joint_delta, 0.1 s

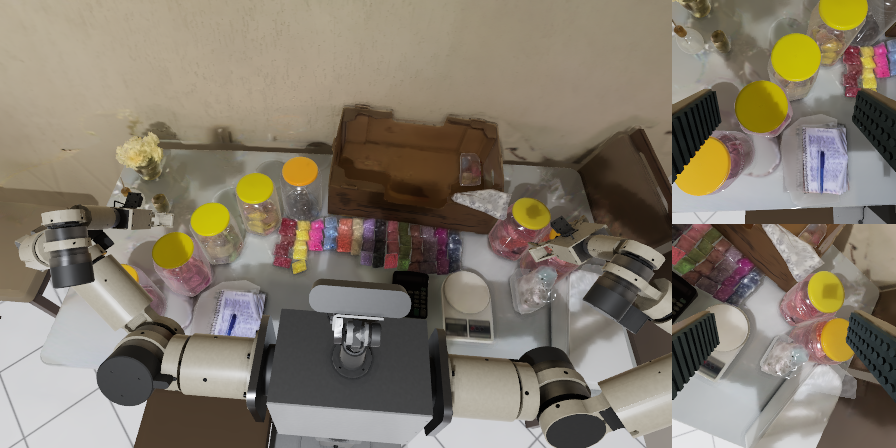R joints 66 42 158 112 104 -81 -157, 335 -437 461, 57 -1 -82, 50 -79 35, 76. L joints -51 48 -39 -104 -118 132 -77, 307 473 453, 53 -1 -85, -1 -100 0, 76. Camera -172 32 1280, 52 2 -86, 8 -100 2

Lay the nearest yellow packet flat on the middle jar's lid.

L505507509502507494496500
